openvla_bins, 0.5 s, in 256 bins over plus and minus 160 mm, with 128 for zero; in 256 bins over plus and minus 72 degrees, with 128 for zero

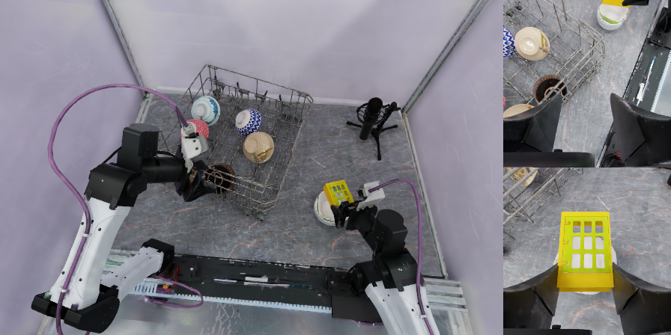R 278 112 858, -26 -60 75, 96 -20 18, 63. L -108 24 712, 82 -1 58, 35 81 -48, 65. Camera 940, 1 -51 -86

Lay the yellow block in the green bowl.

127 141 147 128 128 128 149 128 128 128 128 128 128 195
